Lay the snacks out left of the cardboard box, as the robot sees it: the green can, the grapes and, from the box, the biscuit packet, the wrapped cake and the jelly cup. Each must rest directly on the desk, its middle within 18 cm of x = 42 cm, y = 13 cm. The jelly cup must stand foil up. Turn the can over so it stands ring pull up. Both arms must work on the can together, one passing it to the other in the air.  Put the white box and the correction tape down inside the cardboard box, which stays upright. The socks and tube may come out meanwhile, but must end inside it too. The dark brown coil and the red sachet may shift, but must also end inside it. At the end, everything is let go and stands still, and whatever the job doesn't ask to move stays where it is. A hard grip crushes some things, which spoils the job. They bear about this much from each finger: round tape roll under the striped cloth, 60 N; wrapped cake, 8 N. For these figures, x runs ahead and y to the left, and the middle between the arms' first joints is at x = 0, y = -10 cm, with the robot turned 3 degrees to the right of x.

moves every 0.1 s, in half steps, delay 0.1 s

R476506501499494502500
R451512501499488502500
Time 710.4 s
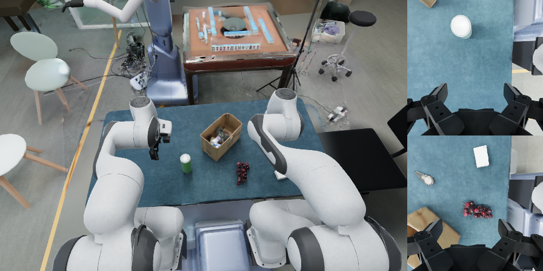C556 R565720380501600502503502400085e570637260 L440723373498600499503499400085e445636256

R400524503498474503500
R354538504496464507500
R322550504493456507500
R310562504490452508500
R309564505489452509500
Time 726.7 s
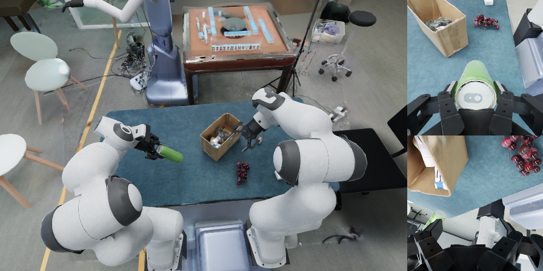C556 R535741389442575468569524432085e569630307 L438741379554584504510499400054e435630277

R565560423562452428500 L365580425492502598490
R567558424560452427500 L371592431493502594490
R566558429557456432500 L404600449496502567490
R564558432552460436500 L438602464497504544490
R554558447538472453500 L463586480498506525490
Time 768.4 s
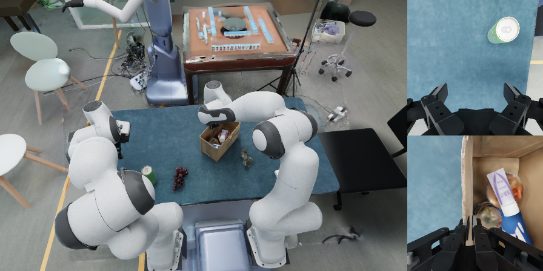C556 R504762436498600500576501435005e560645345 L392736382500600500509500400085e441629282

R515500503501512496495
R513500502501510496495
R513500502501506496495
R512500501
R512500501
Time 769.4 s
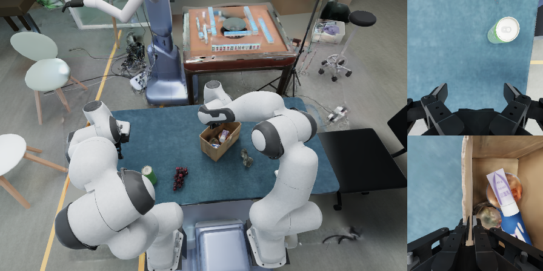C556 R505762436500600500572500431005e559645345 L392736382500600500509500400085e441629282

R508500498
R508500498
R508500498
R508500498
R508500498
R508500498
R508500498
R511500498
R516500498
R516500498
R516500498
R516500498
R516500498
R516500498500498500535
R516500498500498500535
R516500498500498500534
R503496495500498500522
R488490492501496503511
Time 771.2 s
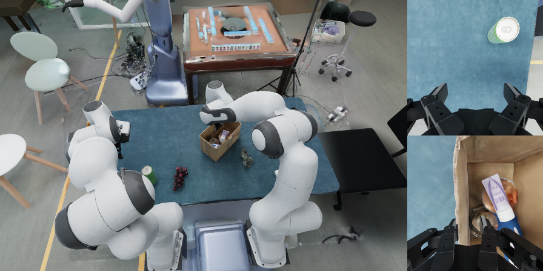C556 R509763437501600499571499430039e560645345 L392736382500600500509500400085e441629282

R484488494
R487488494
R492490497
R498490499
R503492499
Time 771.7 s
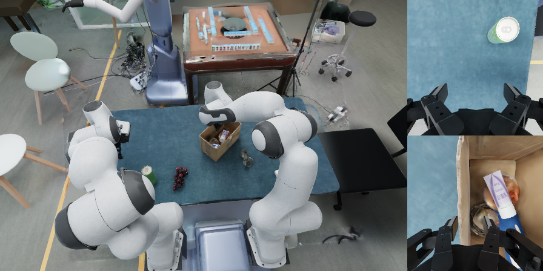C556 R506763436501600499573499431040e560645345 L392736382500600500509500400085e441629282

R504492501
R503494499
hold
R496500495
R497502493
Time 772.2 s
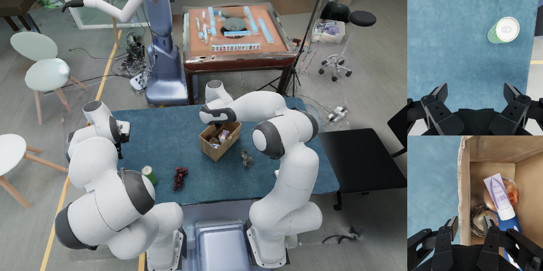C556 R507762437501600500573500431040e560645344 L392736382500600500509500400085e441629282

R497502493
R498502496
hold
hold
R499474502
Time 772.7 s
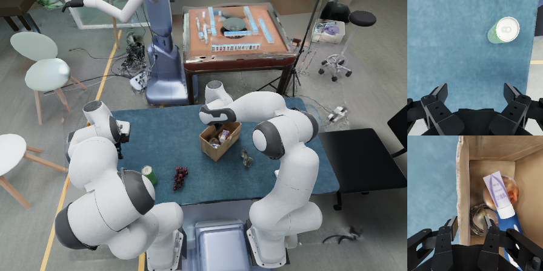C556 R507762436500600500573500431040e560644343 L392736382500600500509500400085e441629282

R500448500
R504418501498494499500
R509396497497488498500
R528412494494464498500
R543436493491444499500
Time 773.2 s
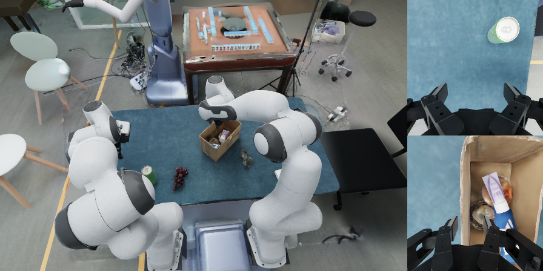C556 R508750435500600500577500436040e561641339 L392736382500600500509500400085e441629282

R560474489487424501500
R570500489484414502500
R570516484482410502524
R567518482483412501524
R550514483486428500522
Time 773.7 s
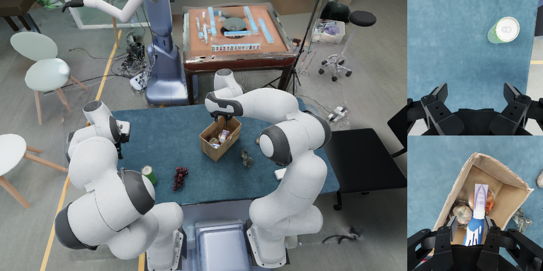C556 R520747433501600492599498485054e564639336 L392736382500600500509500400085e441629282

R535510487490444501510
R519506493493466500500
R509504497494482498500
R504502498497492498500
hold
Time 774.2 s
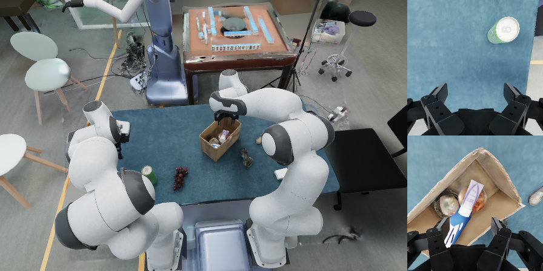C556 R524748431502599489600499508064e565639336 L392736382500600500509500400085e441629282

hold
R505500503
R505500503
R506500506
R503500507
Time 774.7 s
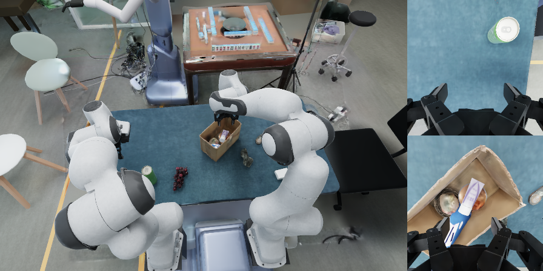C556 R525748430502599488600499509064e565639336 L392736382500600500509500400085e441629282

R503500507
R500500507
R500500507
R498500506
R498502506
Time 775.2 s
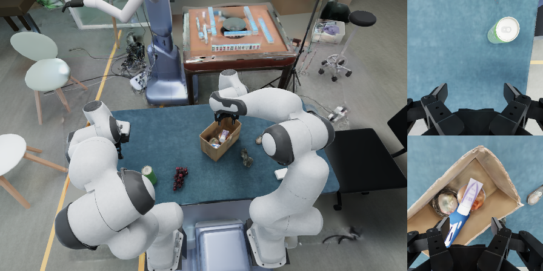C556 R525748431503599488600498510064e566639336 L392736382500600500509500400085e441629282

R498504503
R498504503
R498506503
R498504503
hold
hold
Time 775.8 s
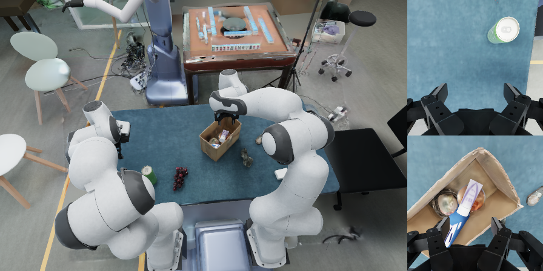C556 R525748431503599488600498510064e566639336 L392736382500600500509500400085e441629282

hold
hold
hold
R494522494500494500500
R489544491499486502500
R489582491499486502500
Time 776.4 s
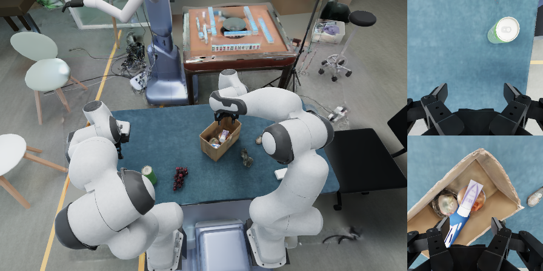C556 R525749431503599487599498511064e566640338 L392736382500600500509500400085e441629282

R490614493501488503500
R494626494501492503500
R499626494501494503500
R501602496
R501580498
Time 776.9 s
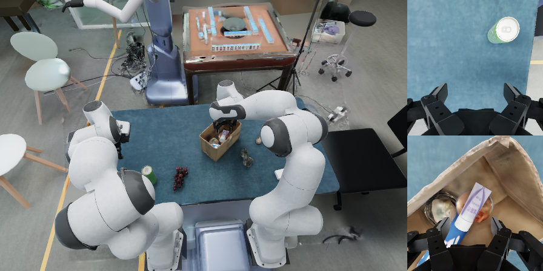C556 R523769430503599486599500517064e567645346 L392736382500600500509500400085e441629282

R501560498
R501548498
R501530498
R501518498
R504508498
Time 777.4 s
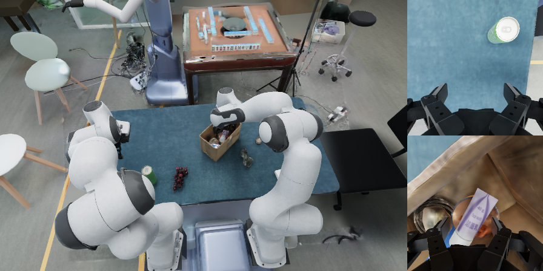C556 R523778430502599485599500517064e567650351 L392736382500600500509500400085e441629282

R503502499
R504502498
R504502498
R505502496504502498460
R504500493504502498460
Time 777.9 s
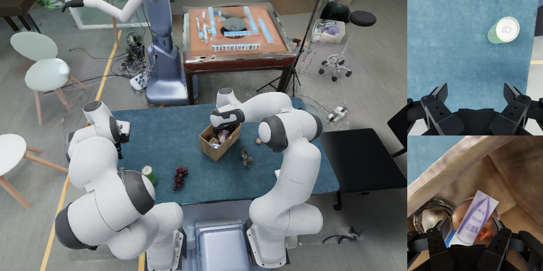C556 R523779431502599487599500517061e567650351 L392736382500600500509500400085e441629282

R504496493501500498460
R501500488500500500460
R503502488498500499467
R507502490498500499468
R507502490498500499468
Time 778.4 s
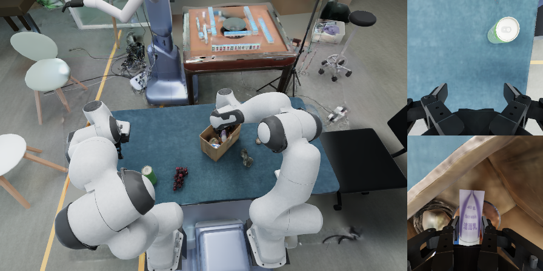C556 R523778431503599489599499517032e566649351 L392736382500600500509500400085e441629282

R506502492
R506502492
R504502493
R503502495
R502502497
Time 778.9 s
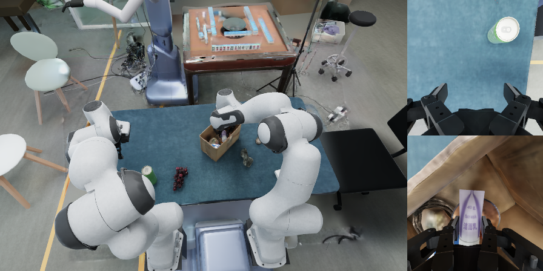C556 R523778431503599489599499517032e566648350 L392736382500600500509500400085e441629282

R502502497
R502502497
R502502497
R502502497
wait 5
R501478498
R501452498
R501400498
R497348505
R493312510 L522502510
R493296514504496505490 L544504517498504499500
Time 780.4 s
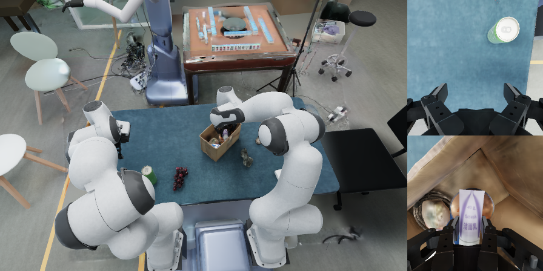C556 R525767428506599486599496515032e566644344 L392736382500600500509500400085e441629282

R521328509504486508490 L589508535497506501500
R549370502505476511490 L628514546496508499500
R598420493507462512490 L657518556494508498500
R635456481508452513490 L670522558494510498500
R660474472510446514490 L669524557494510498500
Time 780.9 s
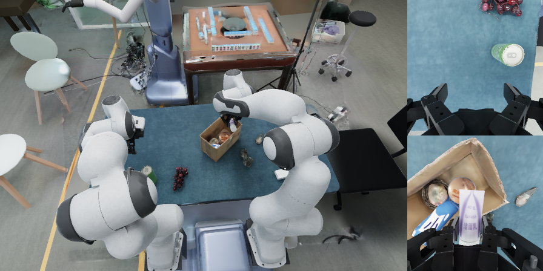C556 R538745427506599488596498529032e566635328 L414737390500600498504498400085e442629285

R667476469513442513490 L664522561495510497500
R668470468514442512490 L660520566495510497500
R662466469517442511490 L658520569495510497500
R641464476518446509490 L660520573495508497500
R625466482516450508490 L662520574493508496500
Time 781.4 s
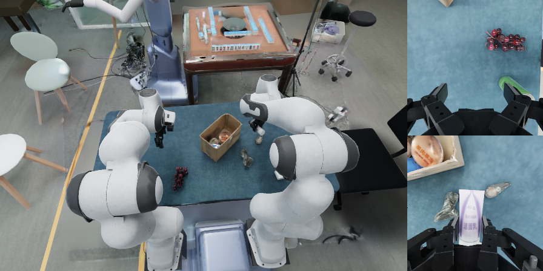C556 R574745418503600493581502559032e568631316 L446740401500600495495495400085e444629295

R588470494514460507490 L662522574492508497500
R558472503513468506490 L662520574492510497500
R523474515511478505490 L664520575492510497500
R500476522509486504490 L665520573491510496500
R489476524509490504490 L667518575491508496500
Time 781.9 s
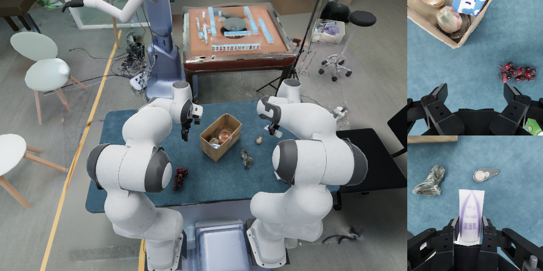C556 R588744414501600496570502571032e569630310 L478744413501600491488491401085e449632312

R486474524509492504490 L665518576492508497500
R486474524509492504490 L664518578492508497500
R488474526509492504490 L662518578494510498500
R490476522508494503490 L642516575496510499500
R493482517504496501490 L625514571496508502500
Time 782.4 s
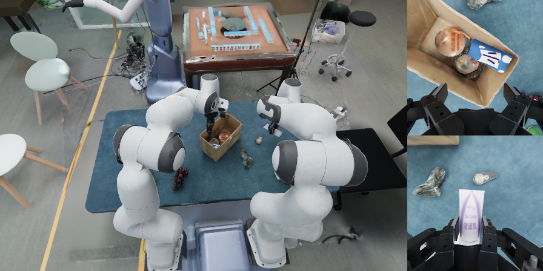C556 R587742416500600499568501573032e568630310 L510747423504599486481487403085e457640331

R498490511 L590508560498506503500
R502496508 L564504552499506504500
R503502507 L531498540
R502504504 L508492527
R501504503 L495490518
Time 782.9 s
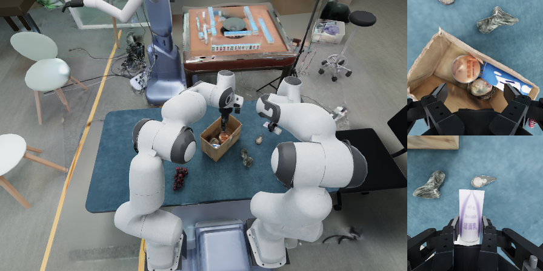C556 R587740417501600501567499574032e568629309 L524750430504599483478485404085e463649341

R499504502 L489488512
R498504503 L489488509504500505500
R498504503 L489490509504500505500
R498504503 L493490507
R499506502 L495492504
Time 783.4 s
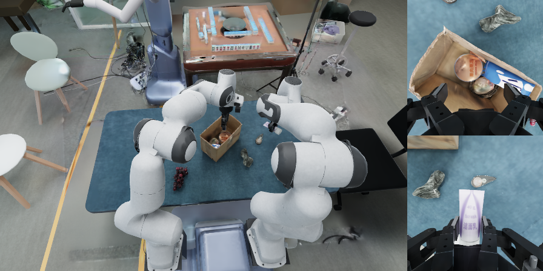C556 R587740417500600500567499574032e568629309 L523749431502599485478486403085e464650342

R501506503 L497496501
R501504503
hold
hold
hold
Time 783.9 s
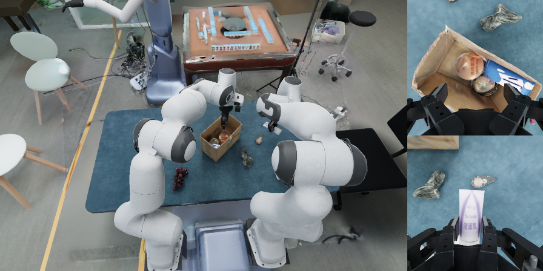C556 R587741417500600500567500574032e568630310 L523749432502599485478486403085e463650342

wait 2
L507516500499498490500
L514530504500498478500
L517556507499496476500
L518576505499498473500
L516598501499498480500
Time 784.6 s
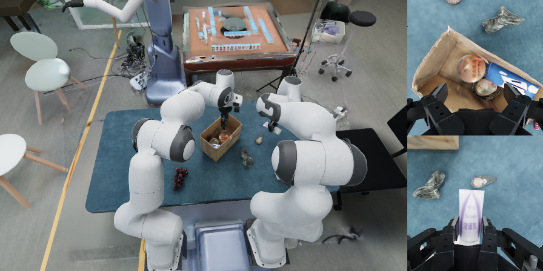C556 R587741417500600500567500574032e568630310 L524753432508599486479487403085e462651344

L517610499498500484500
L517614499499500487500
L516614501501500488500
L515596503499500490500
L513580502501500491500
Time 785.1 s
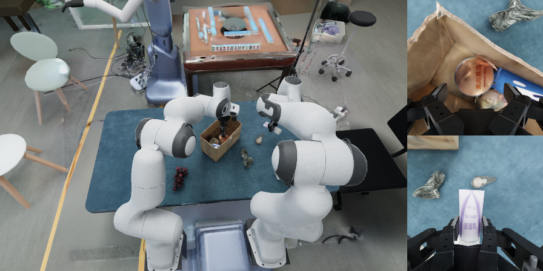C556 R587741417500600500567500574032e568630310 L525773432511598484479487403085e463657349

L512558501503502492500
L512544503503502492500
L511528502503502495500
L509516504503502495500
L509508504503502495500
